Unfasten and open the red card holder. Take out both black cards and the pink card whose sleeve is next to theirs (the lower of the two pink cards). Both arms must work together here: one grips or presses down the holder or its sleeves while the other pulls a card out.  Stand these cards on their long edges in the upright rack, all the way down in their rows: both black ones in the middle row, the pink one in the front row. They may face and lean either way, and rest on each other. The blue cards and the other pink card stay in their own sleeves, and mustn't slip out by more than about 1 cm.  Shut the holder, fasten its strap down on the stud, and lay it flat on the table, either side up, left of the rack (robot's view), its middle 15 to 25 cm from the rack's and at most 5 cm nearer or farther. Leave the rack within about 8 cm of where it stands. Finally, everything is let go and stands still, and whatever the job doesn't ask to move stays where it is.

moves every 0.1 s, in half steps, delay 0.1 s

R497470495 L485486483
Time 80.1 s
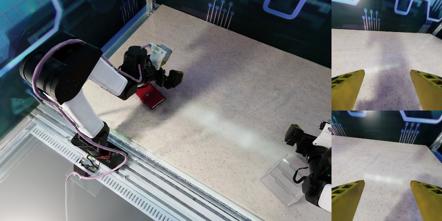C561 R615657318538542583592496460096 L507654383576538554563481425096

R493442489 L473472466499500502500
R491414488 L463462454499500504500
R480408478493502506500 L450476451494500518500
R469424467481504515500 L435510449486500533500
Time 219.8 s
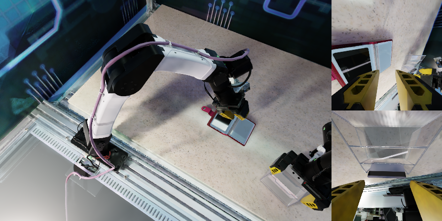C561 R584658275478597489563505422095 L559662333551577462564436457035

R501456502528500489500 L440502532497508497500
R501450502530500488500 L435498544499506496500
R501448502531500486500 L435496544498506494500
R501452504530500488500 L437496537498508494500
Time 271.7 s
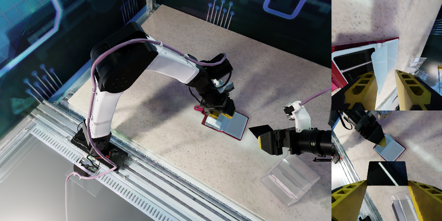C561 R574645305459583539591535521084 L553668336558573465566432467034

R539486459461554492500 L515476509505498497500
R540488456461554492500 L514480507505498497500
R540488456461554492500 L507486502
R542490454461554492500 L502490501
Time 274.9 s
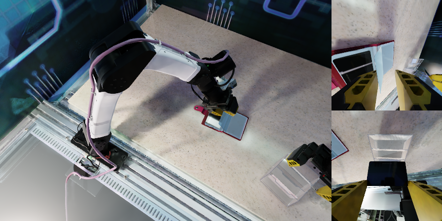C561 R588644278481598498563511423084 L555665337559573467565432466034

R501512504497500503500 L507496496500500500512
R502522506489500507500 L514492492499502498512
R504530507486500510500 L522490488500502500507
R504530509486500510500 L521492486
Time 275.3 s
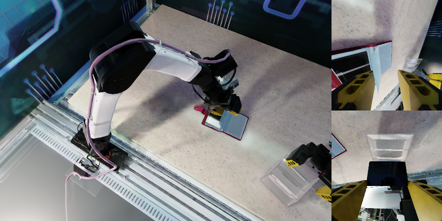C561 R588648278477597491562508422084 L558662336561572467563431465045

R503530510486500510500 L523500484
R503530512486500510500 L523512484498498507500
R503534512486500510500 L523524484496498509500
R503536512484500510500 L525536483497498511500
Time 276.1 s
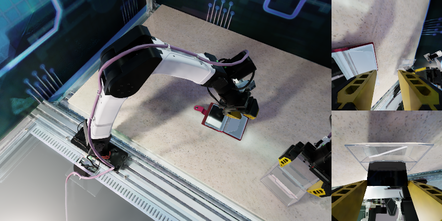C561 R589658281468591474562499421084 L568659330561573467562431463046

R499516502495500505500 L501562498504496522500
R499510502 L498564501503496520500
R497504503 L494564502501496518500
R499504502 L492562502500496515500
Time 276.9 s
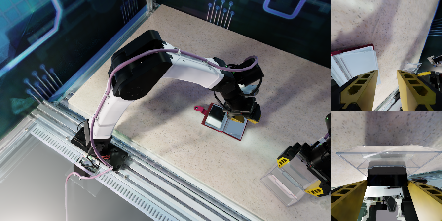C561 R589659281467590472562498421084 L570663329557576469566435462041

R499502502 L477522508498498509500
L475518508498498507500
L477518506498498507500
L478518504498500507500
L478518504498500507500
L478518504498500507500
L478518504498500507500
L478518504498500507500
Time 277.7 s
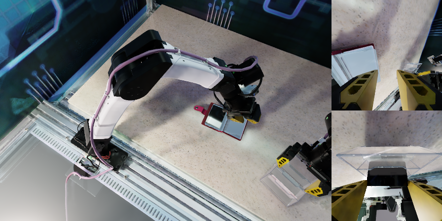C561 R589660281467590472562498421084 L570663329556577469567436462041

L480516503498500507500
L485512504
L493504504
hold
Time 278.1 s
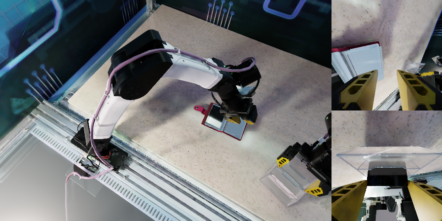C561 R589660281467590472562498422084 L567665330554578469569438463041

hold
hold
hold
hold
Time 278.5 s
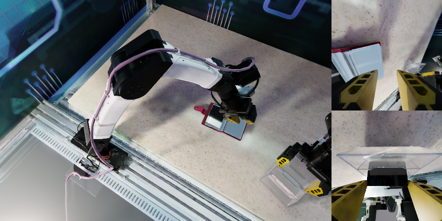C561 R589660281467590472562498422084 L567665330554578469569438463041

hold
hold
hold
hold
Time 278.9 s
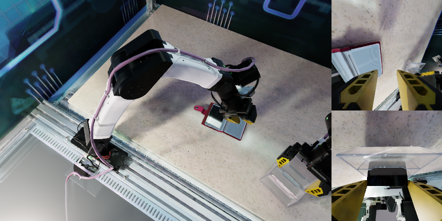C561 R589660281467590472562498422084 L567665330554578468568437463041

hold
R498500501500500500514 L480488509499500498494
R498500501500500500512 L459478519499500496494
R498486501505500497508 L438474533
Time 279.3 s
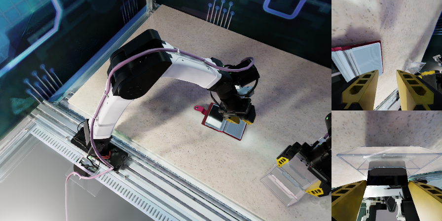C561 R589660281467590472562498422095 L564665330554578468569437463035

R500474500513500493500 L432474542498500494500
R500470500514500492500 L446484533
R500458500520500489500 L444496529499502496500
R497454497522500488500 L439502528499504496500
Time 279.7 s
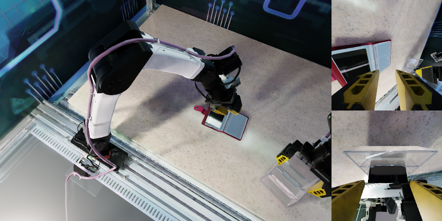C561 R590657282469592477562501422095 L554661337557576469568435465035

R497454495522500488500 L434504532497504497500
R496446493527500485500 L434504540498504494500
R496440493531500484500 L433508538498506494500
R486450510532486488500 L444522523499506496500
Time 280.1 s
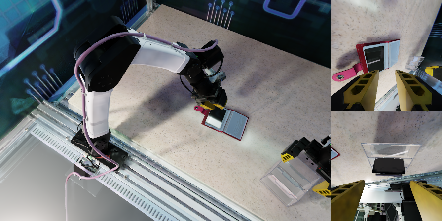C561 R589649281476596489562507422095 L542662344558575469567434466035

R476464527529472492500 L460528514499506496500
R467478542526458497500 L482522503499508496500
R463480555531452498500 L498510501501506496500
R465478565534450497500 L507502502502504493500
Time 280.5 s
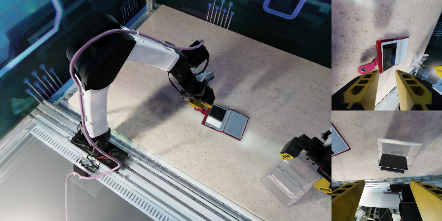C561 R585646284478597495573513433095 L536665345557575467567434466035

R467474571538448496500 L509502502
R466478575540448496500 L509502502
R466482575540448496500 L509500504
R466488575539448498500 L509500504
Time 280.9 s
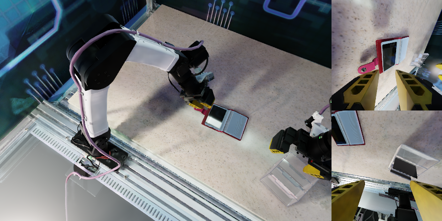C561 R580645292478597503587521455095 L536665345558575467566433465035

R466490577539448498500 L507502502
R465494579539446498500 L502504501
R463500580541446498500 L501504502
R461502582541446498500 L500506500
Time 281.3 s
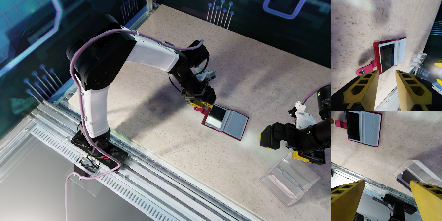C561 R575646299476597509595525481095 L537664346559574467564432464035

R461506582541446500500 L498506501
R459510581541446500500 L498506501
R459512579541444500500 L498506501
R456512578541444500500 L498506499
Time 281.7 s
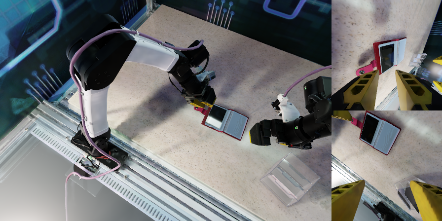C561 R570648308472595516596527509095 L537664346559574467564432464035

R456514576539444500500 L498506501
R453516574539444500500 L498506501
R453514574540444502500 L498506499
R453512574542444502500 L498504499
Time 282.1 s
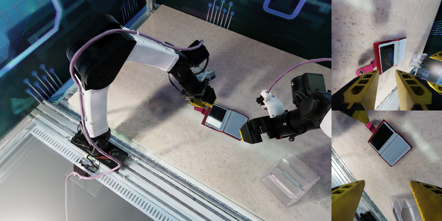C561 R564653316466592520589524539095 L537665346559574467564432464035

R454512576542444502500
R450516579544444501500
R447520584544442503500
R449522583544446503500
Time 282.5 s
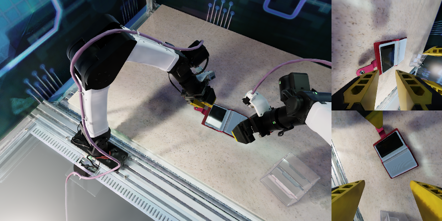C561 R560659322461590521578520559095 L537665346559574467565432464035

R453518580544450503500
R458510571540458502500
R466496559534470504500
R469492556532474504500
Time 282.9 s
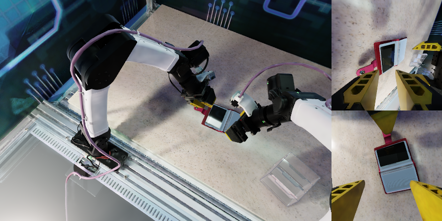C561 R556665328456587522565513575095 L537665346559574467565432465035

R470492551528476503500
R469496547526478504500
R470496543524478504500
R471494541522480505500
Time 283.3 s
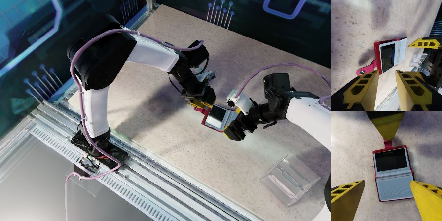C561 R554667332454586523558509581095 L537665346559574467565432465035

R473494540522482505500
R471494541522482505500
R470494537521484503500
R474490534519486503500
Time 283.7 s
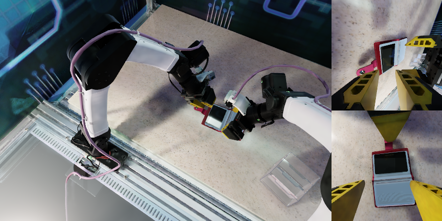C561 R553669333453585523553506584095 L537665346559574467565432465035

R477484531517490504500
R481482530516492504500
R481482530514494505500
R480484528514494505500
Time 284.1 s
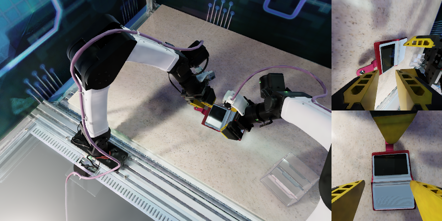C561 R552669335452584524551504586095 L537665346559574467565432465035

R483486523511496503500
R488492511507496502500
R496496507
R499498504
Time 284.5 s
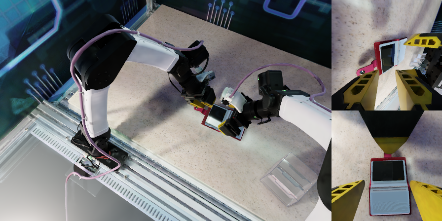C561 R550667337450582527549501587095 L537665346559574467565432465035

hold
hold
hold
R500510500498498501500
R498520501498496501500
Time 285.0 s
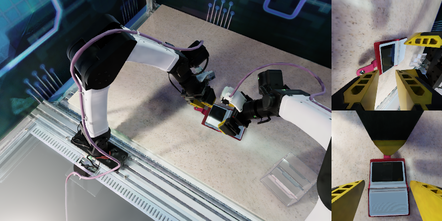C561 R550667338450582527549501587095 L537665346559574467565432465035

R498518501
R498518501498496501500
R499512502500494500500
R499512502
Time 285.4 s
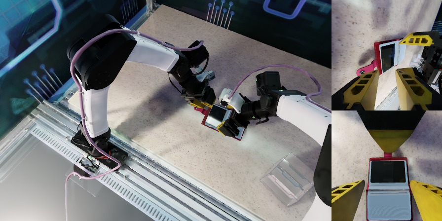C561 R550671338449582525547502588095 L537665346559574467565432465035

R498514501
R498514499
R498514499
R497516497
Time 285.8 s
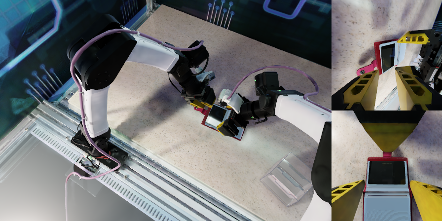C561 R550672339449582525546501589095 L537665346559574467565433465035

R497514495
R498512492
R498510492
R499508490
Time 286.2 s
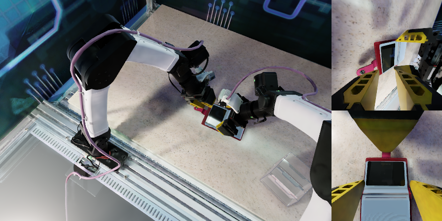C561 R549673339449582526546500589095 L537665346559574467565433465035

R499508490
R499508490
R499508490
R499508490
R499508490
R500506492
R498504494
hold
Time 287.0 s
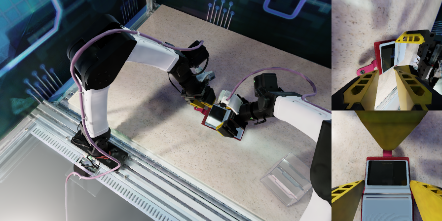C561 R549674338449582525546502589095 L537665346559574467565433465035

hold
hold
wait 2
R500500500498500501495
R500500500498500501495
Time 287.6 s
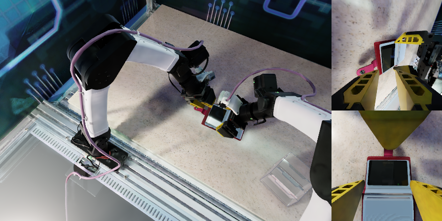C561 R549674338449582525545502589093 L537665346559574467565433465035

R500500500498500501495
R501498502500500500495
R501498502500500500495
R501498502500500500495
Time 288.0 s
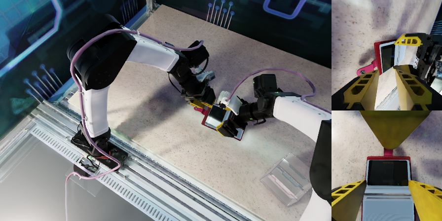C561 R549674338449582524545502589086 L537665346559574467565433465035

R501498502500500500495
R501498502500500500495
R501498502500500500495
R501496504500500500508
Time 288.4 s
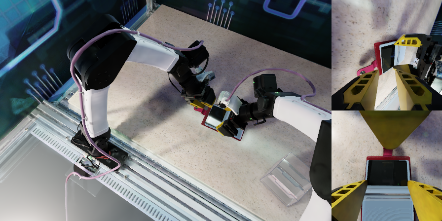C561 R549674338449582524545502589084 L537665346559574467565433465035

R501496504
R501496504
hold
hold
